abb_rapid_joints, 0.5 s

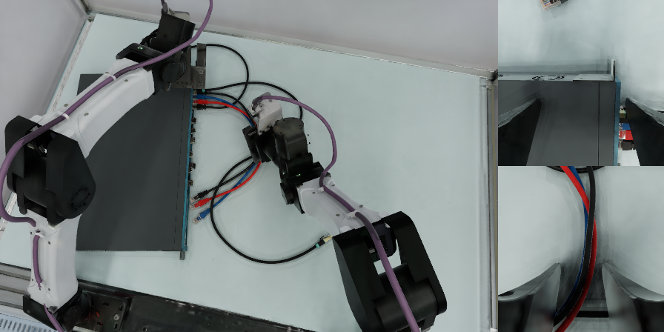R joints 31 127 72 24 -11 -5, 461 7 19, 63 59 -51, 68 -73 -1, 45. L joints -13 137 115 -34 -21 -15, 562 231 58, 59 23 -78, 20 -97 -13, 88. Camera 155 -39 752, 29 7 -95, 20 -98 -1
T_ROB_R: MoveAbsJ [31.3,126.9,71.9,24.1,-10.6,-5.0], vmax, fine, tool0;
T_ROB_R: g_MoveTo 45.0;
T_ROB_L: MoveAbsJ [-13.2,137.2,114.7,-33.8,-20.9,-14.9], vmax, fine, tool0;
T_ROB_L: g_MoveTo 88.0;

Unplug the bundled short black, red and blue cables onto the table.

T_ROB_R: MoveAbsJ [30.8,128.0,70.5,27.6,-9.6,-4.1], vmax, fine, tool0;
T_ROB_R: g_MoveTo 43.7;
T_ROB_L: MoveAbsJ [-12.2,137.7,109.6,-31.6,-22.6,-14.1], vmax, fine, tool0;
